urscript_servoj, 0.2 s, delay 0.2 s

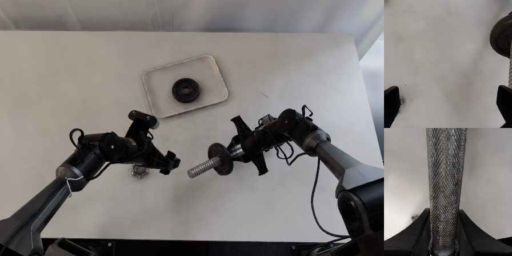R joints 11 100 -57 44 49 47, 280 -83 100, -1 53 -85, -85 -45 -27, 25. L joints -27 78 -46 -31 42 21, 252 114 157, 21 -44 -87, -46 -83 31, 99. Camera -14 21 930, 41 1 -91, 1 -100 -1
servoj([0.1868, 1.7426, -0.9902, 0.7720, 0.8528, 0.8153]) # right
rq_move(192) # right
servoj([-0.4628, 1.3529, -0.8057, -0.5464, 0.7301, 0.3595]) # left
rq_move(2) # left

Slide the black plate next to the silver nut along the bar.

rq_move(255) # right
servoj([-0.6157, 1.5925, -0.9648, -0.9692, 0.7222, 0.6735]) # left
rq_move(0) # left
